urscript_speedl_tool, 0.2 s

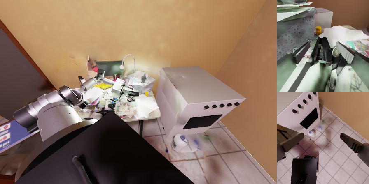R 625 346 77, 33 87 38, 75 1 -66, 92. L -67 561 646, 91 41 -10, -11 0 -99, 64. Base. Head 42 42. Camera 620, 0 66 75, 100 0 0

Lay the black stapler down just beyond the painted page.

speedl(in_tool([0.000, 0.000, 0.000, 0.00, 0.00, 0.00]), a=5) # right
rq_move(0) # right
speedl(in_tool([-0.016, 0.003, 0.042, -0.02, 0.00, 0.01]), a=5) # left
rq_move(84) # left
set_base([0.000, 0.000, 0.00])
set_head([0.00, 0.00])
